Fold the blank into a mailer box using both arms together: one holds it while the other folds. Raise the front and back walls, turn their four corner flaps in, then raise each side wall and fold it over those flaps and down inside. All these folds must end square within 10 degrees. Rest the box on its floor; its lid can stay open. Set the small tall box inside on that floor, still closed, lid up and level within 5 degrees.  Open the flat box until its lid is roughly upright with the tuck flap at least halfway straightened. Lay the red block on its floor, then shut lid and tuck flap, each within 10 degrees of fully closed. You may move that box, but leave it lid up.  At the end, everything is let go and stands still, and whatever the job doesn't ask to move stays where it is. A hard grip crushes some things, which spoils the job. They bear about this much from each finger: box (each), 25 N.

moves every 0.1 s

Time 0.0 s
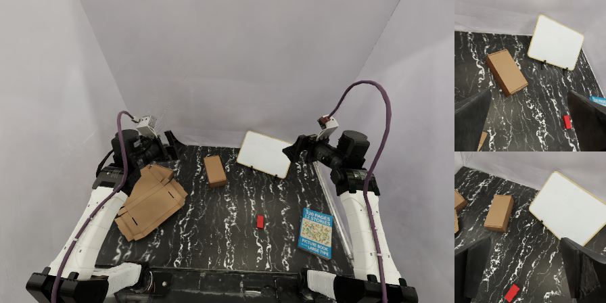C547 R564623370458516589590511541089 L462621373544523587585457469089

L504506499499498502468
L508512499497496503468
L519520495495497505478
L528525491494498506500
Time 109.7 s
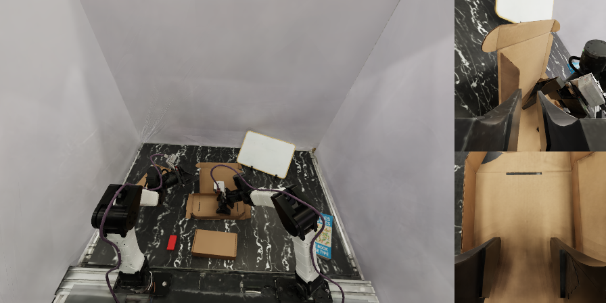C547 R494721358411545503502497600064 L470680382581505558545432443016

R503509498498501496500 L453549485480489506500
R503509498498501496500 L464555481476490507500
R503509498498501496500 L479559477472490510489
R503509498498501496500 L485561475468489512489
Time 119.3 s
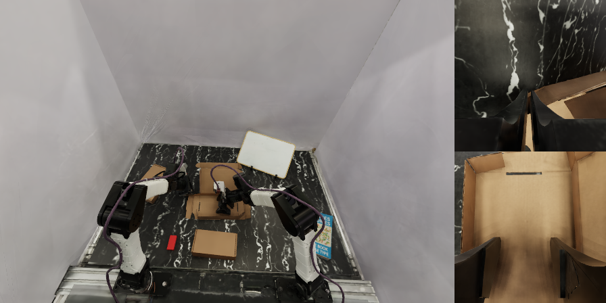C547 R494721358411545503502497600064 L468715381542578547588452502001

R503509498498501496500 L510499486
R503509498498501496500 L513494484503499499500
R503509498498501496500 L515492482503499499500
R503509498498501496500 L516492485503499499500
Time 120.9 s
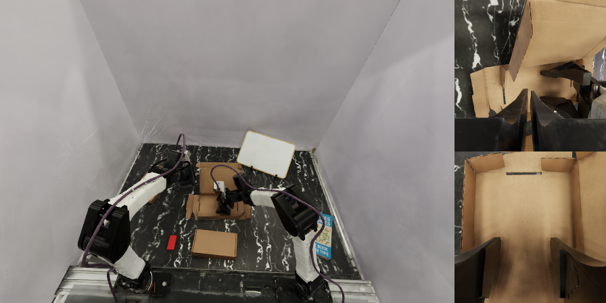C547 R494721358411545503502497600064 L477686378538574555590456497001

R503509498498501496500 L516496512498496505500
R503509498498501496500 L514496511499495504500
R503509498498501497500 L514493512501496503500
R503509498499501496500 L514492511502497502500
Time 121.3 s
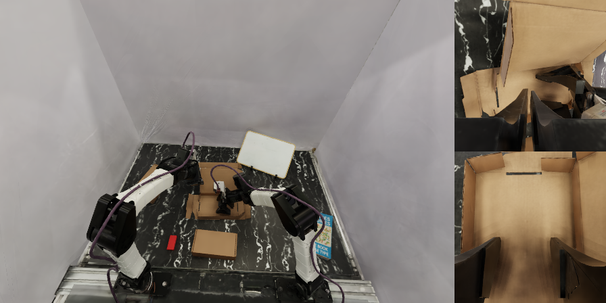C547 R494721358411545503502497600064 L481687380535577554591459499001

R503509498499501496500 L513493509502497502500
R503509498499501497500 L511494509501497501500
R503509498498501497500 L511493509502497501500
R503509498498501496500 L511493510502497501500
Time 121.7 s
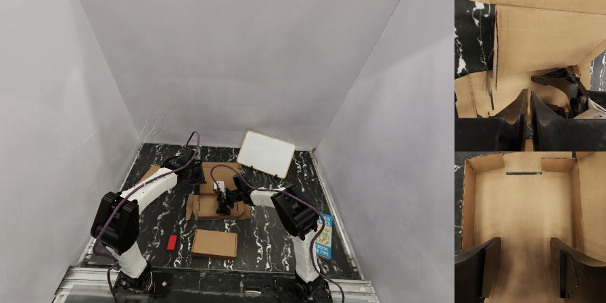C547 R494721358411545503502497600064 L485687381533577554592461499001

R503509498499501496500 L509494508502497501500
R503509498499501497500 L509493509502497501500
R503509498498501496500 L506494508502497500500
R503509498499501497500 L504493508
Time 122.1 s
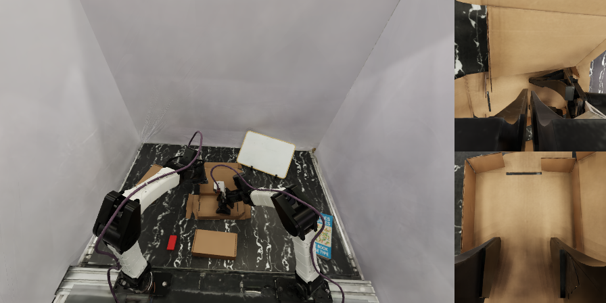C547 R494721358411545503502497600064 L486687381533577555592462499001

R503509498499501497500 L503493507
R503509498499501497500 L503493507
R503509498498501496500 L503493507
R503509498498501496500 L503493507
R503509498499501496500 L503494506
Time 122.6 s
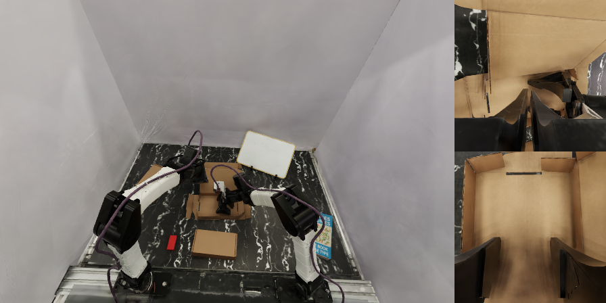C547 R494721358411545503502497600064 L487685382532576556592462500001

R503509498499501496500 L503497503
R503509498499501497500
R503509498498501496500
R503509498498501496500
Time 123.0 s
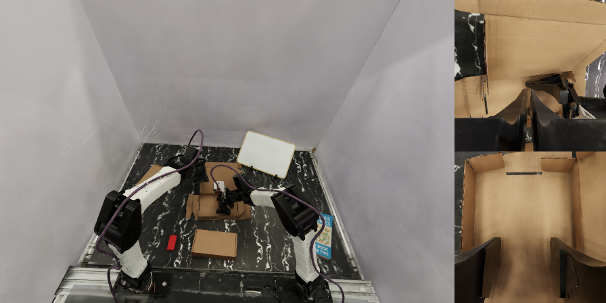C547 R494721358411545503502497600064 L487685383531576557592462500002

R503509498499501497500
R503509498499501497500
R503509498498501496500 L501502504
R503509498499501496500 L502504508
R503509498499501496500 L502509516
R503509498499501497500 L503514521
R503509498498501497500 L502516525
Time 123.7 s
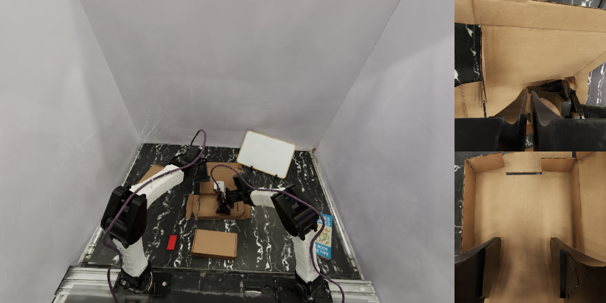C547 R494721358411545503502497600064 L488688385531578555593462501002

R503509498498501496500 L500515527
R503509498499501496500 L499513526503501498500
R503509498499501496500 L498510526504501498500
R503509498499501497500 L496511524504501498500
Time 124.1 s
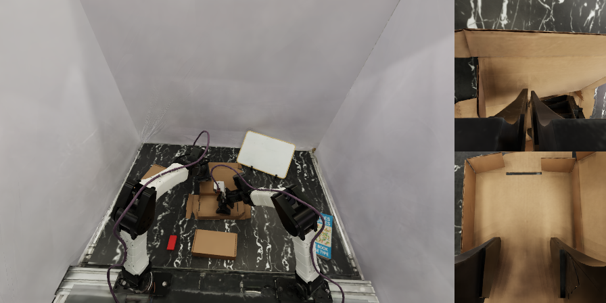C547 R494721358411545503502497600064 L490696392530579554593463503002

R503509498498501497500 L496513522504502499500
R503509498498501496500 L496507513503502499500
R503509498499501496500 L495501507502503499500
R503509498499501497500 L494481495502503499500
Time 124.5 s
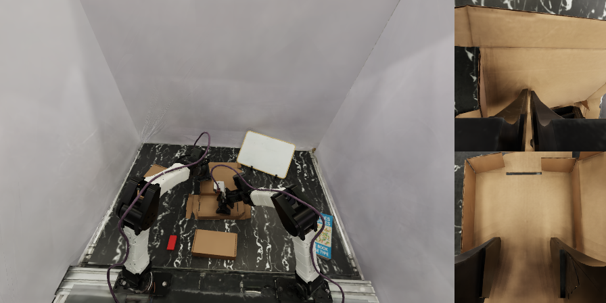C547 R494721358411545503502497600064 L489700394529579554593463503002

R503509498499501497500 L492465485503504498500
R503509498498501496500 L482461476503504497500
R503509498498501496500 L472459469504505495500
R503509498499501496500 L470472471502504496500
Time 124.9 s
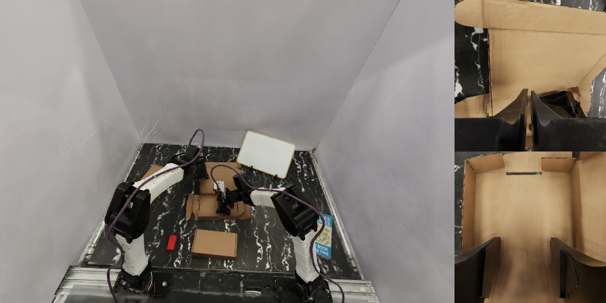C547 R494721358411545503502497600064 L485689390532576557592460501002

R503509498499501496500 L467494469499504496500
R503509498499501497500 L469510467497504496500
R503509498498501496500 L470517463496505496500
R503509498498501496500 L476514463499505495500
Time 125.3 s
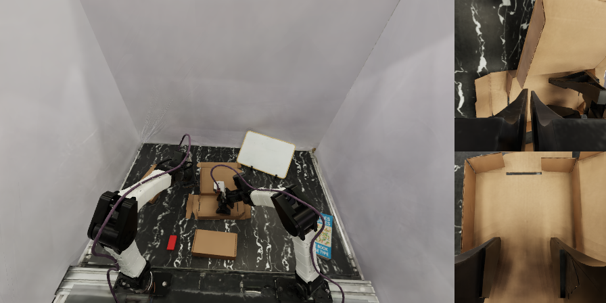C547 R494721358411545503502497600064 L474693380533579552591459505002

R503509498499501496500 L485508465503505494500
R503509498499501497500 L492508464504506494500
R503509498499501496500 L496511464503506494500
R503509498498501496500 L498513465504505494500
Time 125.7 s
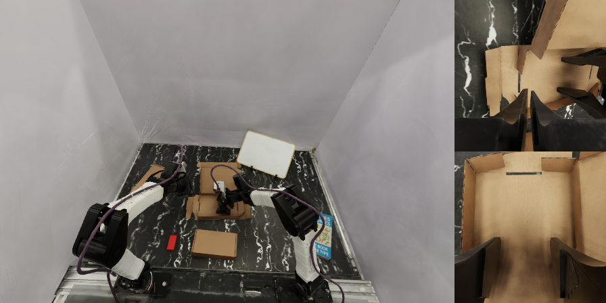C547 R494721358411545503502497600064 L471697370536578551590456504002

R503509498499501497500 L498515466503504494500
R503509498499501497500 L499520468503504494500
R503509498499501496500 L501524473504504494500
R503509498499501496500 L502517483504503495500
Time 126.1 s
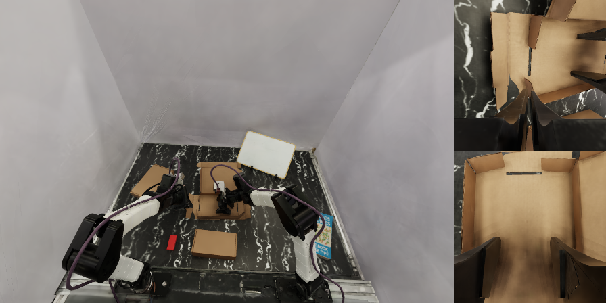C547 R494721358411545503502497600064 L469706358539578549589454503002

R503509498499501497500 L503520490503502496500
R503509498498501497500 L504519498503502496500
R503509498498501496500 L506519499503501496500
R503509498499501496500 L508521495500501497500
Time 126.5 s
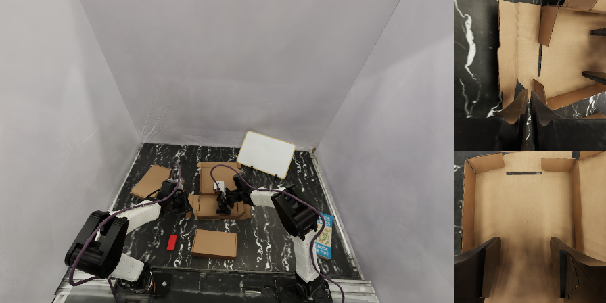C547 R494721358411545503502497600064 L468712357539577550588453503002

R503509498499501497500 L514512495500502497500
R503509498499501497500 L519504497501502497500
R503509498499501497500 L517503497
R503509498498501496500 L513503498
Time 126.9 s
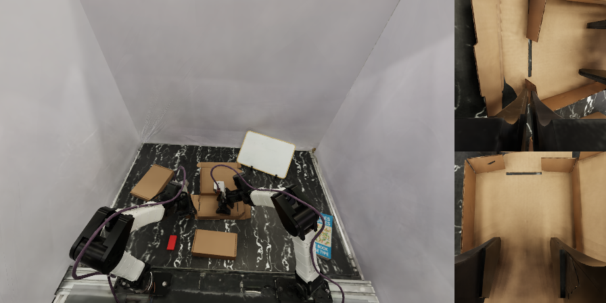C547 R494721358411545503502497600064 L473714355542577548587452500002

R503509498499501496500 L507502498500500499500
R503509498499501497500 L502502496
R503509498499501497500 L496494496499502499500
R503509498499501497500 L491486496499503499500
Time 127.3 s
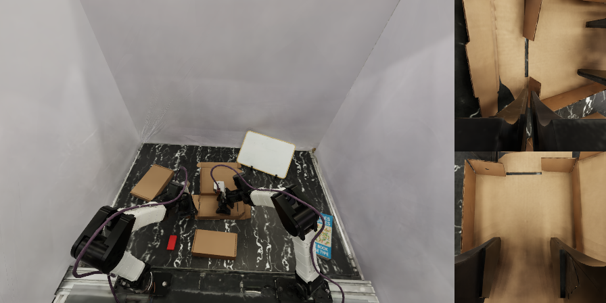C547 R494721358411545503502497600064 L475714355542578547588452501002

R503509498499501496500 L479473502500503499500
R503509498499501496500 L469461510502504497500
R503509498499501496500 L463465514502504496534
R503509498498501497500 L466479510501505497534
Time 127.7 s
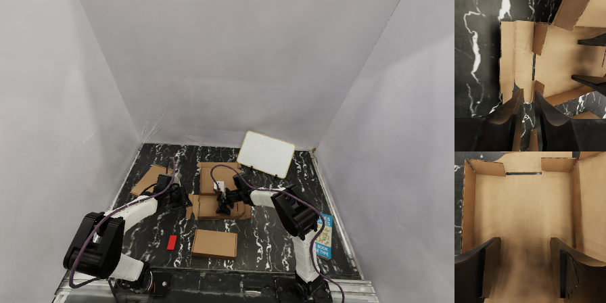C547 R494721358411545503502497600064 L466705361541576551587450503011

R503509498498501497500 L474493502499507497524
R503509498499501496500 L483500497498507497500
R503509498499501496500 L489505497498507497500
R503509498499501497500 L493508497498506497500
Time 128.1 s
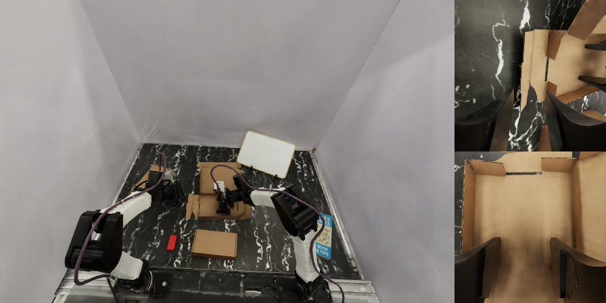C547 R494721358411545503502497600064 L458704364542576550586450503035

R503509498498501497500 L495509498499506497500
R503509498498501496500 L496508498500505497500
R503509498499501496500 L496505500501504497500
R503509498499501496500 L498504500502504497500
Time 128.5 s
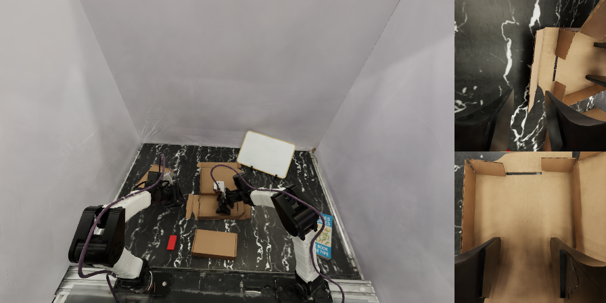C547 R494721358411545503502497600064 L456708363543577546586449504035

R503509498499501497500 L500506499502504497500
R503509498498501497500 L501506498502504497500
R503509498498501496500 L502505497502504497500
R503509498499501496500 L501504496501503498500
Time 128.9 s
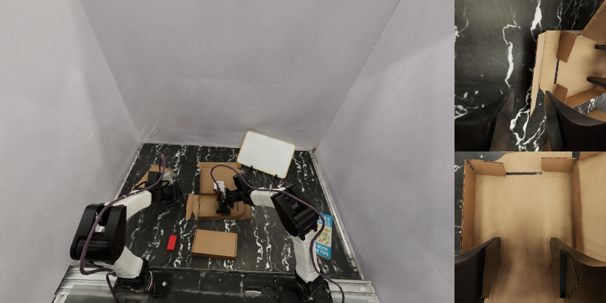C547 R494721358411545503502497600064 L457708364544577547586449503035

R503509498499501496500 L501503495501503498500
R503509498499501497500 L501504494501503498500
R503509498498501497500 L501504494501503498500
R503509498499501497500 L501504494500503498500
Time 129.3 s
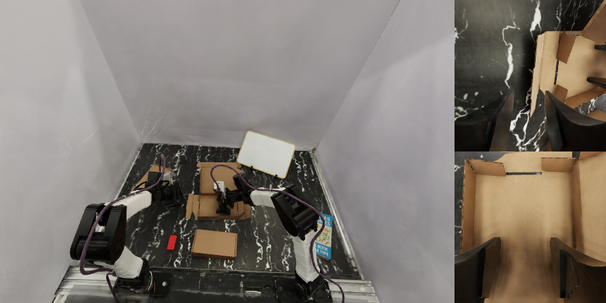C547 R494721358411545503502497600064 L457709364544576547586449502035

R503509498499501496500 L501503494500503498500
R503509498498501496500 L500501496500502498500
R503509498498501496500 L500501497
R503509498499501497500
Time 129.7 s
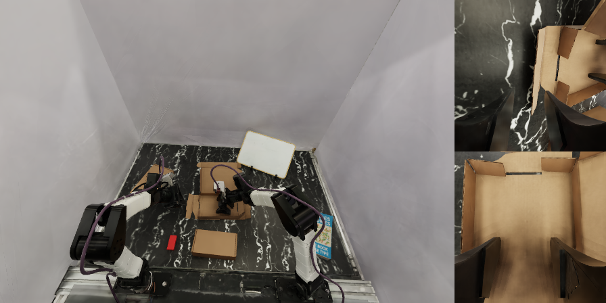C547 R494721358411545503502497600064 L457709363546576546585447501035

R503509498499501497500
R503509498499501496500
R503509498499501496500
R503509498498501497500
R503509498498501497500 L502501502
R503509498499501496500 L505501503501499500500
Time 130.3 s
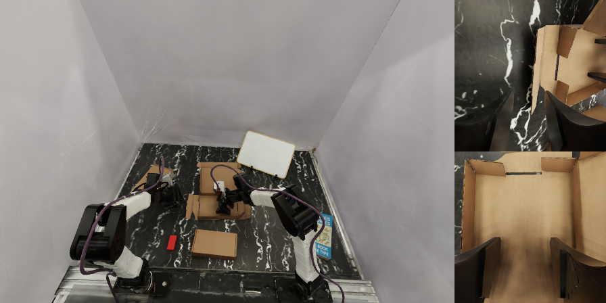C547 R494721358411545503502497600064 L457709363547575546585447500035

R503509498499501497500 L511505504
R503509498499501496500 L514508503
R503509498499501496500 L515508502
R503509498498501496500 L513508501
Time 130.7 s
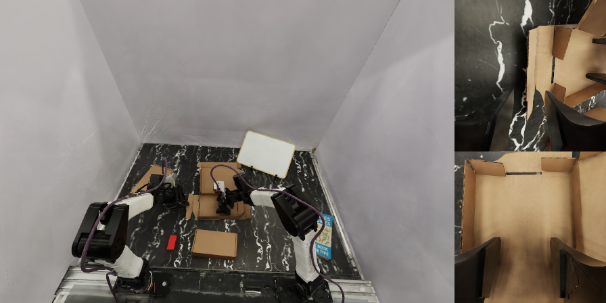C547 R494721358411545503502497600064 L460710363549574546584446498035

R503509498498501497500 L509507503499497501500
R503509498498501497500 L509508502499497502500
R503509498499501496500 L509509501498497502500
R503509498499501496500 L507508501498497502500
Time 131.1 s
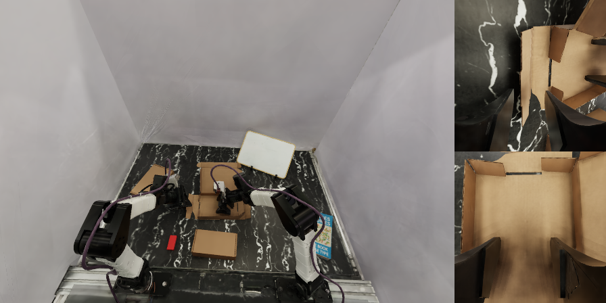C547 R494721358411545503502497600064 L463712363549574546584446498035

R503509498499501496500 L507508501498497501500
R503509498498501497500 L506508501498497501500
R503509498498501497500 L506507500499497501500
R503509498499501496500 L504506500499497502500
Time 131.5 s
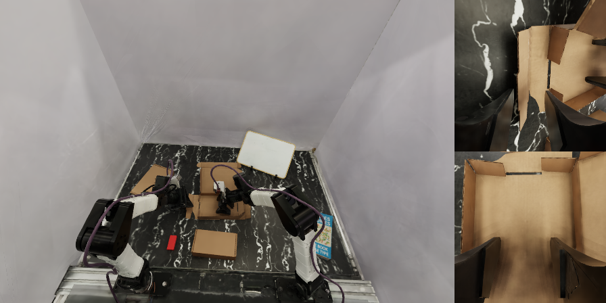C547 R494721358411545503502497600064 L464713363549574545584446498035

R503509498499501496500 L502504501499497502500
R503509498499501496500 L501503502499497502500
R503509498498501497500 L501502502499497502500
R503509498498501497500 L501502502499497501500
